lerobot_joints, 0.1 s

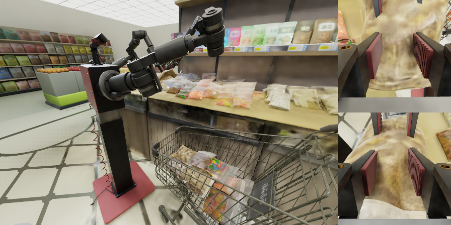R joints 23 19 16 -89 137 87 -42, 375 -178 252, -8 61 -79, 99 14 1, 33. L joints -32 71 -21 -76 -108 70 -12, 370 -138 241, 8 -62 -78, -99 -13 0, 34. Camera -266 -973 360, 58 71 -40, 78 -63 0
{"right_j1.pos": 22.6, "right_j2.pos": 18.5, "right_j3.pos": 16.4, "right_j4.pos": -89.1, "right_j5.pos": 137.4, "right_j6.pos": 87.0, "right_j7.pos": -41.5, "right_grip.pos": 39, "left_j1.pos": -31.5, "left_j2.pos": 70.9, "left_j3.pos": -21.1, "left_j4.pos": -76.4, "left_j5.pos": -107.6, "left_j6.pos": 70.0, "left_j7.pos": -11.9, "left_grip.pos": 40}

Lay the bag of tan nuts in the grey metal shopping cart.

{"right_j1.pos": 22.4, "right_j2.pos": 18.3, "right_j3.pos": 16.4, "right_j4.pos": -89.6, "right_j5.pos": 137.4, "right_j6.pos": 86.7, "right_j7.pos": -41.4, "right_grip.pos": 0, "left_j1.pos": -31.8, "left_j2.pos": 70.9, "left_j3.pos": -21.0, "left_j4.pos": -76.4, "left_j5.pos": -107.4, "left_j6.pos": 70.0, "left_j7.pos": -11.8, "left_grip.pos": 0}
